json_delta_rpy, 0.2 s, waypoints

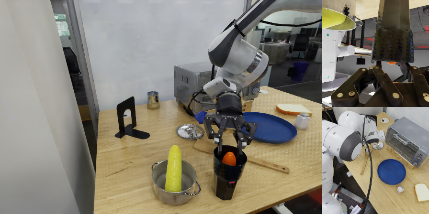R 433 198 138, -46 80 -39, -86 -52 -4, 42. Camera 304 548 417, 66 -63 -42, -70 -72 -3

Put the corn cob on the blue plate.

{"arm": {"position": {"x": -1.1, "y": -0.4, "z": 0.5}, "rotation": {"roll": 0.2, "pitch": 0.0, "yaw": -0.2}, "grip": 0.46}}
